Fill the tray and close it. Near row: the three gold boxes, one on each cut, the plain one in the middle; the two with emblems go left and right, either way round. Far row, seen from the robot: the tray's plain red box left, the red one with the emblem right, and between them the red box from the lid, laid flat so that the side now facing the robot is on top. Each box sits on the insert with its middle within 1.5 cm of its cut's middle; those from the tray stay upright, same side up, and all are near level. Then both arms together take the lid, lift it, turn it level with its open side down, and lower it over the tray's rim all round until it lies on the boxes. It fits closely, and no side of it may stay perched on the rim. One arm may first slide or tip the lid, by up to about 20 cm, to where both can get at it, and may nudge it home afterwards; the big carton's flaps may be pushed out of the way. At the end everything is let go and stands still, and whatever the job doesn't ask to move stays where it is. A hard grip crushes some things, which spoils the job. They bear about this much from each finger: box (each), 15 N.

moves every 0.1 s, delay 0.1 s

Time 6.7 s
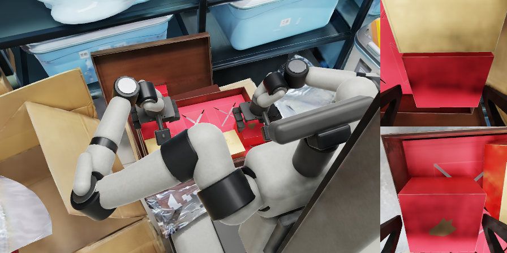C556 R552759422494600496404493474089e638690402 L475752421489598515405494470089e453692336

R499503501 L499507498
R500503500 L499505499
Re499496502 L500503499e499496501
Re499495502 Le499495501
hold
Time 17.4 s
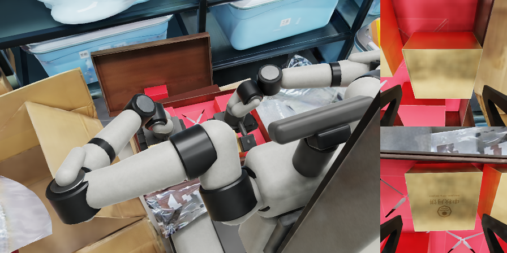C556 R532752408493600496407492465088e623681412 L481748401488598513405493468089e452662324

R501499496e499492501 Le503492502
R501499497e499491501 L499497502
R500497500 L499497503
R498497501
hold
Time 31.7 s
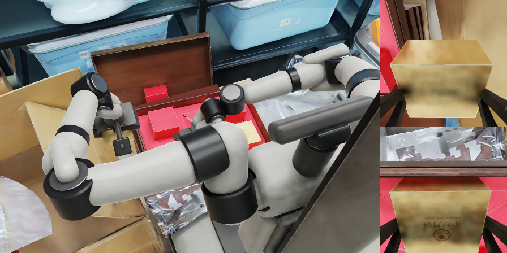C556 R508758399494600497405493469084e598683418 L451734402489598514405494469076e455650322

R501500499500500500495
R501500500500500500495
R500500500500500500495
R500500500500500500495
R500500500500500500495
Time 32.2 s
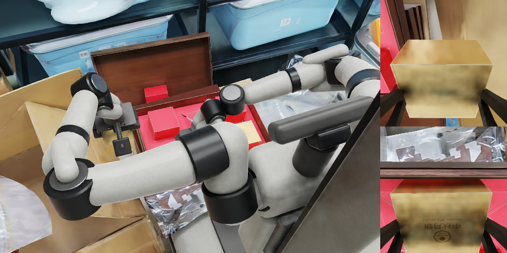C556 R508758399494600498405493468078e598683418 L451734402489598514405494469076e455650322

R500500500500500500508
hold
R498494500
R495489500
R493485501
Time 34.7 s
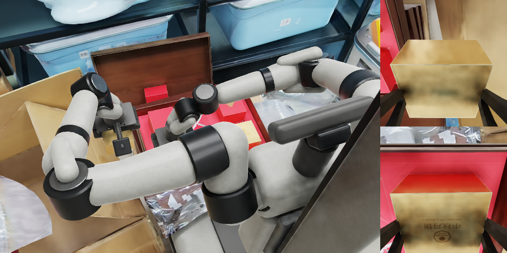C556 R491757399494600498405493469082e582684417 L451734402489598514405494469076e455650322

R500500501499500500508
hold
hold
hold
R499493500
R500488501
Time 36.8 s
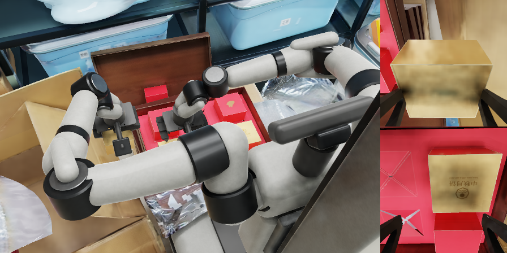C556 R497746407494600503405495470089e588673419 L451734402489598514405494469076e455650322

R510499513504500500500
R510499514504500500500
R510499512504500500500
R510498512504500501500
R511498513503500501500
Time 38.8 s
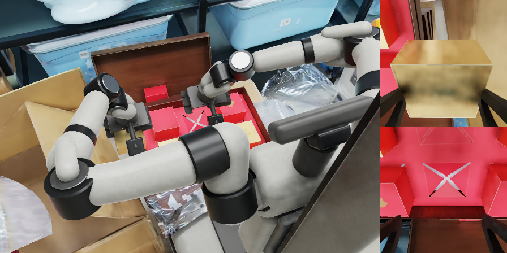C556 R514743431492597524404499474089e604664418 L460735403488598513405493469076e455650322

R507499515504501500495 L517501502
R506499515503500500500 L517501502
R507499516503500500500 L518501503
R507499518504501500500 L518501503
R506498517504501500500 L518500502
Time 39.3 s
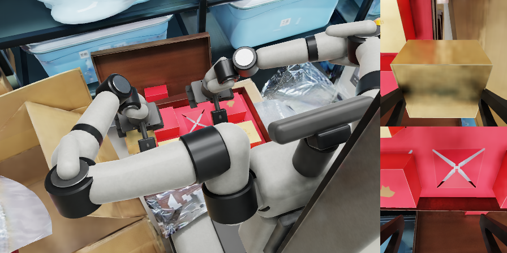C556 R516743437492596528404500474084e605663417 L467735404488598513405493469076e455651323

R506498516504501500500 L518501502
R506498517504501500500 L518501502
R505498517503501500495 L518501502
R504498518503501500495 L518500502
R502496518504501500495 L518501502
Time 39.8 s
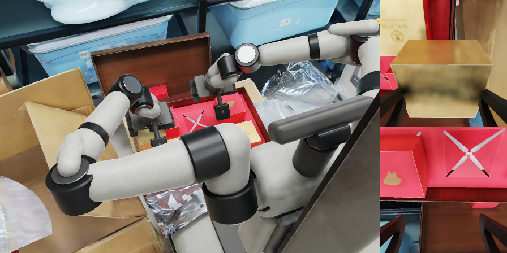C556 R518743444493594533403501475079e606662417 L475736405488598514405493469076e455652325

R502496518504501501495 L518501501
R501497517504500501495 L518501501
R502497518504500501500 L518501501
R503497518503501500500 L518500502
R502496517503501500500 L518501501
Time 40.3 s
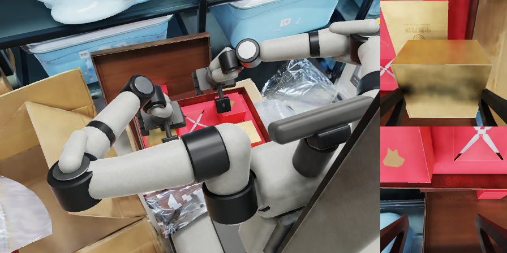C556 R520742452493593537403502476074e606662417 L483736405488598514405493469076e455653327

R501497518504501500495 L517501502
R500497517503500501495 L517501501
R498497516503500501495 L518501501
R498497516503500501495 L519501500
R498498515503500501495 L519501500
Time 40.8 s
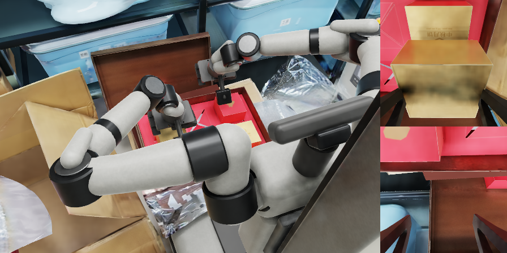C556 R521741460493591542403503477066e605662417 L490737406488598514405493469076e455655330

R498498516503500501500 L518501501
R498499515503500500500 L517501501
R498499514503501500500 L518501500e503498509
R498499514503500501495e499509502 L519501499e503497509
R498500514503500501495e499509502 L517499502
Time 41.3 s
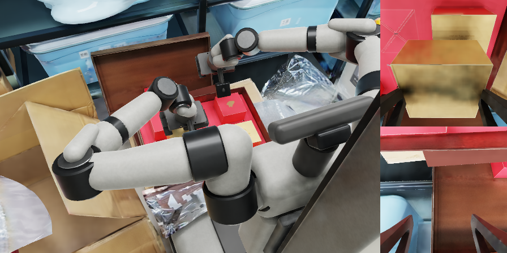C556 R520740467493588546402504478063e604662418 L497738406489598513405493469076e455656333

R501502515502501500495 L515499504
R501502515502501500495 L516501502
R498499515503500501495 L519501500
R497499514503500501495 L518502499
R498500514 L518502499e504498511
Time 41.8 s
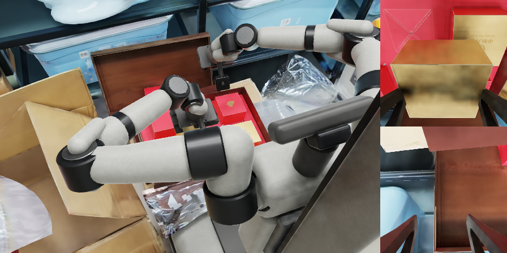C556 R521739475493586550402504479054e603664418 L504738409488598515405493469076e455658338

R498500514502500500500 L518502499e504497512
R499500515503500500495 L515500502
R499501514503500500495 L513501503
R499500514502500501495 L512504500
R498500514502500501495 L513505499
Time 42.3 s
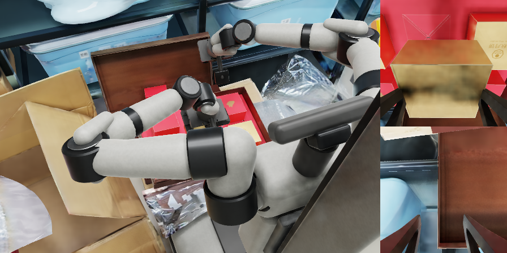C556 R521739483494584554402505480046e600665419 L512738409489598514405494469076e457658343

R498500515503501501495 L512506498
R498501514 L512506498e504499510
R498501514502500500500 L512506499e505498511
R499500514503500500500 L512503502
R499501507 L507506503
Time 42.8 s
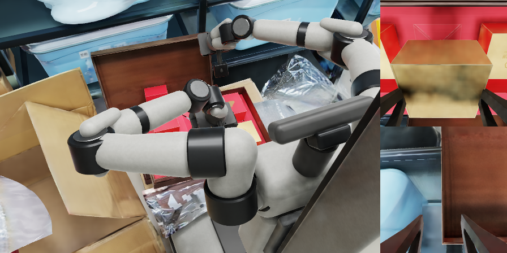C556 R521738491494581558402506482042e597666419 L518741409489598514405493469076e458660347

R498502501 L502513499
R498501500 L499517498
L502516498
L502513499
L501512499
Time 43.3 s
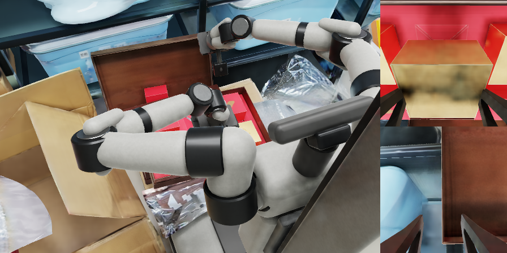C556 R521738491494581558402506481042e596667419 L517746409488598514405493469076e459663349

L501512498e502500504
L502511498e502499504
L501508500
L501503503
L501504500
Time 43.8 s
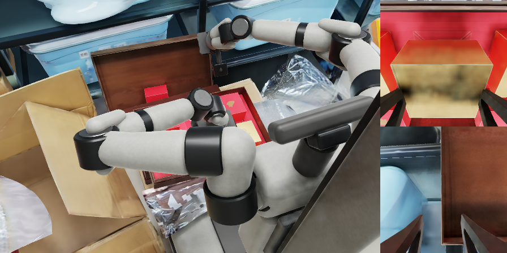C556 R521739491494581558402506481042e596667419 L518751409488598513405493469076e459664350

L501506499
L501507499
L501508499
L502507499
L501507498
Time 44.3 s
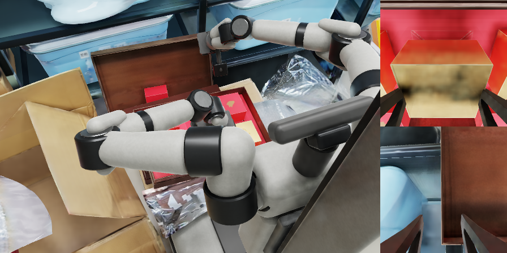C556 R521739491494581558402506481042e596667419 L517752409488598514405493469076e459665350

L501507498
L501507498
L502507499
L502508499
L501506498
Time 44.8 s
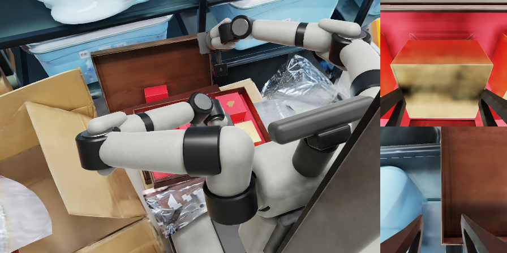C556 R521739491494581558402506481042e596667419 L517755409488598514405493469076e459666351

L501506498
L501506499
L501505499500500499515
L502503498500500499515
L501502498500500500509
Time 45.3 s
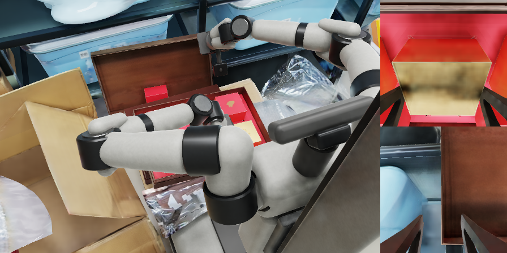C556 R520739491494581558402506481042e596667419 L517757409488598514405493469089e459667351

L501502498
L501502498
L501502498
L501501498
hold
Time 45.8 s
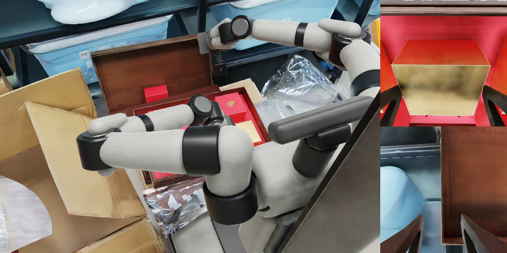C556 R520739491494581558402506481042e596667420 L517757409488598514405493469089e459667351

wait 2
R500503503500500500490 L501494500
R499507506500500500490 L501488501
R499510506500500500495 L501484501
R498510505 L499482502
R497507503 L497486502
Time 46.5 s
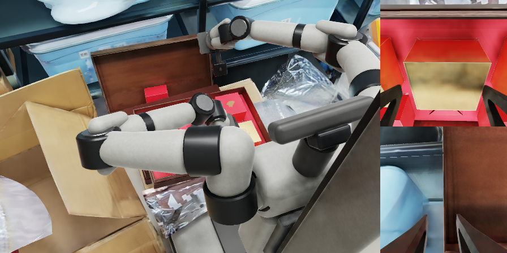C556 R521741494494580559402506482032e594669420 L519754408489598514405494469089e459666351

R497506503499499501492 L497487502
R497507504499499500492 L498485500
R498509506500500500495 L498481502
R497509505 L498481502
R497507502 L497487501
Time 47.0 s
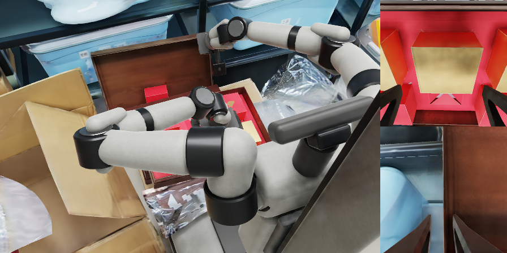C556 R520744497494581559402506482024e591671420 L519747409489598514405494469089e459662350

R498505502499499500494 L497493501
R498505503499499500494 L497497500
R498504502 L497497501
R499503499 L497497501
R499501499500499500482 L497497501
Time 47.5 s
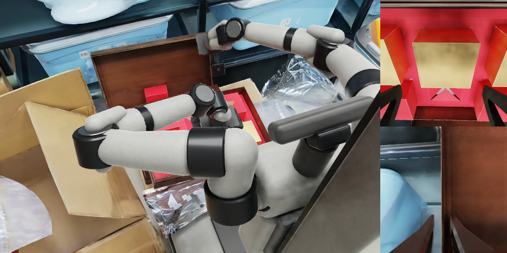C556 R520747498494581559402506482018e589673420 L519746409489598514405494469089e459661349

R499500499500499500482 L498498501
R499500499500500500495
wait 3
R501497500500499500497
R501494500501499501497
R500488499502497501497 Le502493501
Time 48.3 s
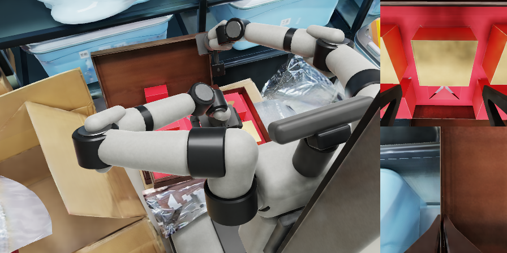C556 R519747498493581559402506481003e590672420 L519745409489598514405493469089e459660349

R502484499503496502497 Le503492502
R502481501504496503497
R501480502504496503497 L503502499
R499478503503497503497 L502502499
R497474503504497503497 L501501499
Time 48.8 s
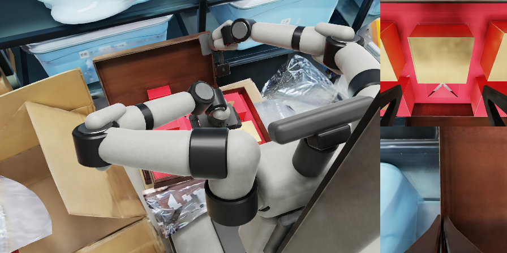C556 R521742497489579561403506475003e595670420 L518744409488598514405493469089e460658349

R497474503504497503497 L500501499
R497479502502498503497
R498480503501499503497 L497499505
R498478502 L493498510501500500500
R496475502 L492498512502500500500
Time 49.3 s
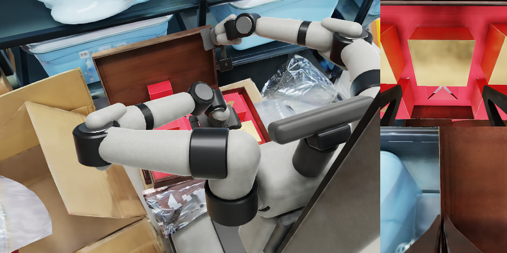C556 R522737497487577562404505473003e597666419 L517745409488598513405493468089e460658350

R495473503 L492496512
R496472503 L491497512502501500500
R497478503 L494497509
R498479504 L494497509502501500500
R498478503 L492497511503501500500
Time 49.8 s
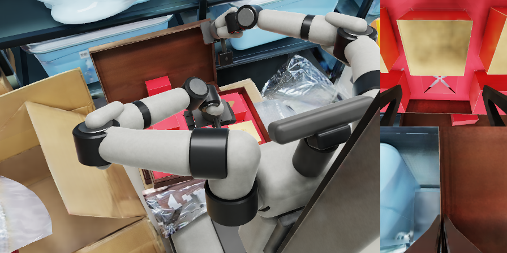C556 R521730496485577562404504471003e598663419 L514745414489598515405494469089e460658350

R498474503 L489497515503500500500
R497471504 L489497514503501500500
R497475504 L491498511
R498479503 L491498510
R498481502500501501497 L490498512502501500500
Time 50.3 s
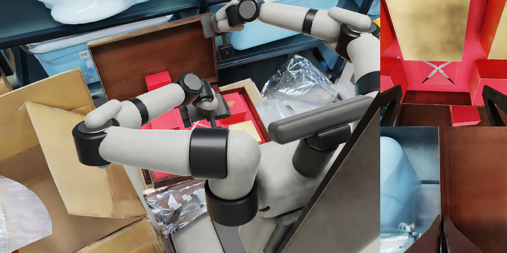C556 R521724496485577562404504471003e598660419 L510744419490598519405496469089e460658350

R498479502 L489497514503500500500
R498478503500501501497 L491498512
R499480504 L492499510502501500500
R499484503499501501497e500498500 L493499511
R498486501498500501497e499499501 L492499511502501500500
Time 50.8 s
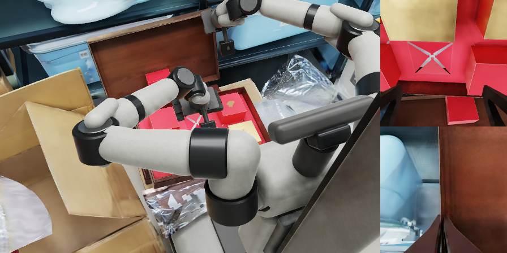C556 R522719496486579560404505472003e598658418 L506743425490597522405497469089e460658350

R497489501498501501497 L490498513503501500500
R498493499497501500497 L491498513
R496490500 L492499510
R496488501498500502497 L493499511502501500500
R496488501 L493499511503501500500
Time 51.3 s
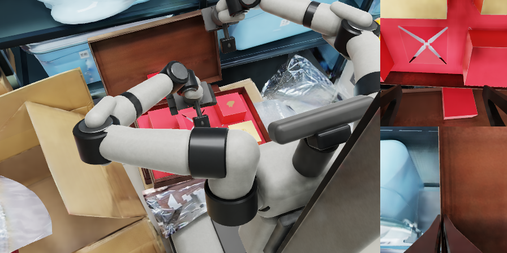C556 R522719496488582556404505472003e597658419 L501743430490596525405498469089e460658351

R496488501499501501497 L491498513
R495489500498501501497 L491498512502501500500
R495488501 L493498510
R495488502 L493500509502501500500
R496489502 L492499512
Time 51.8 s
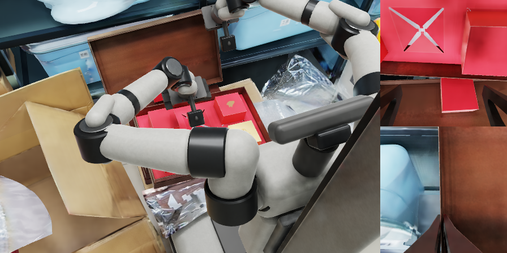C556 R522718495489584553404505472003e596657419 L497742436491595528405500470089e460659353

R496490501 L491498513502501500500
R497492501 L491498513
R499496501 L493500509502501500500
R499498501 L493500510
L492499511502501499500
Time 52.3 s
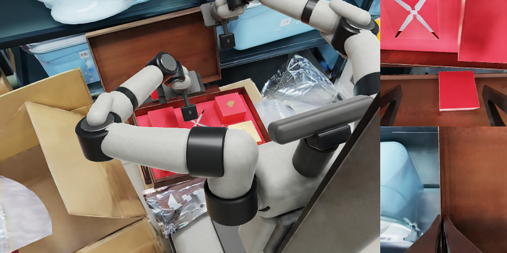C556 R522716496488584554404504473003e596657419 L493742441491595531404501471089e460660354

L490498513
L491499511502501500500
L494499509
L493499510502501500500
L491499512
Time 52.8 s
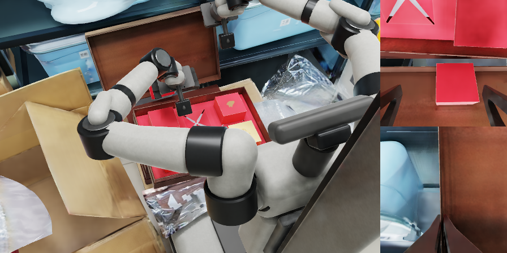C556 R521716496488584554404504473003e595656419 L489741446492594534404503471089e461661356

L490499512502501500500
L492499512
L494499509502501500500
L493499509e499508502
L491500510502500500500
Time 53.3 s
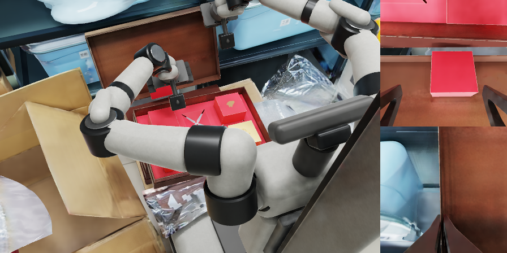C556 R521716496488584554404504473003e595656419 L485740452493593537404504472089e462663358

L490500511
L492501509501501500500
L494499510
L493500509502501500500
L494501508
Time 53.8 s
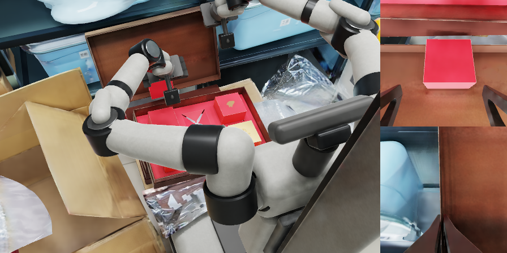C556 R521716496488584554404504473003e595656419 L481740458493591540404505472089e462665360

L495502507
L495501507
L496500506501501500500
L496501505
L496501504
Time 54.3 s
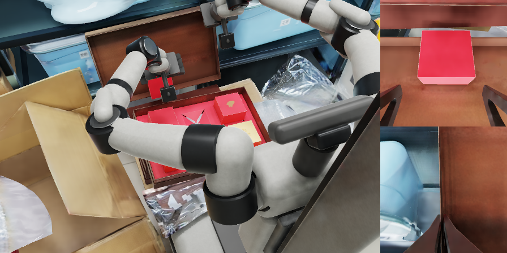C556 R521716496488583554404504473003e595656419 L479740461493591541404505473089e463667362

L496501504501500500500
L497500503
L498502503
L497503503
L499504504
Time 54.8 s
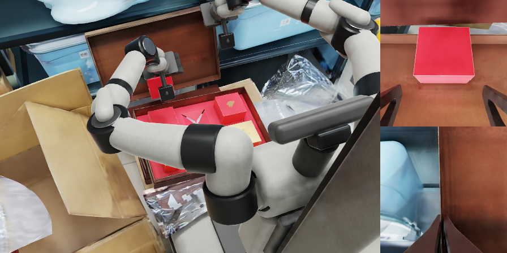C556 R521716496488583554404504473003e595656419 L478741462493591542404506473089e463668363

L499505503
L499504503
L498504503
L498504503
L498504503
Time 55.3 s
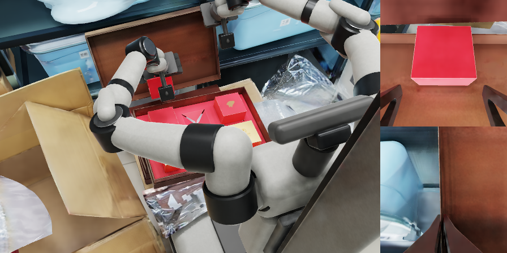C556 R521716496488583554404504473003e595656419 L477743463493591542404506473089e464669364

L499504503
L499502502
hold
hold
hold
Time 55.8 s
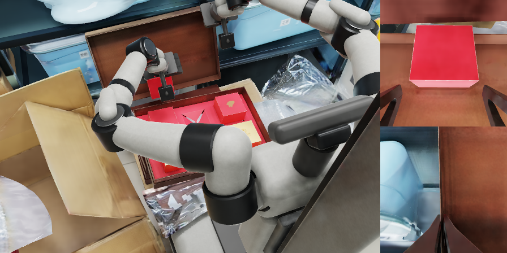C556 R521716496488583554404504473003e595656419 L477744464493590542404506473089e465670365

hold
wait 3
L498506504501500500500
L497511508
L498514508501500499500
L502508506
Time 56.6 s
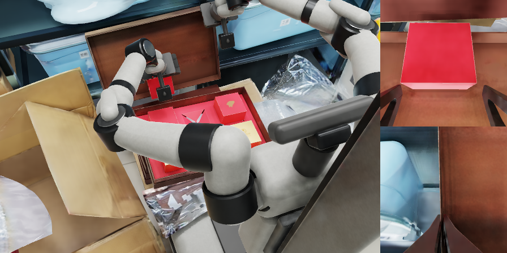C556 R521716496488583554404504473003e595656419 L476747467493590543404506473089e466672367

L502506505
L501505505
L501507503
L501506503
L501505503
